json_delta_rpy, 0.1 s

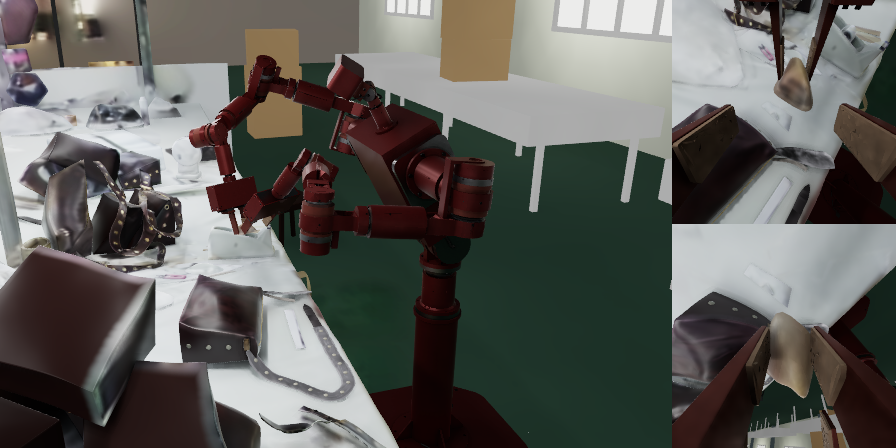R 561 -173 202, -13 26 -96, -89 -46 0, 27. L 529 -101 236, 35 -53 -77, -84 -53 -1, 74. Base. Head -22 60. Camera 826 1572 853, -29 -89 -34, -95 30 0

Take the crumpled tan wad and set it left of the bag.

{"right": {"grip": 0.14}, "left": {"position": {"x": 0.1, "y": -1.1, "z": -0.1}, "rotation": {"roll": -0.1, "pitch": -0.2, "yaw": -0.1}}}
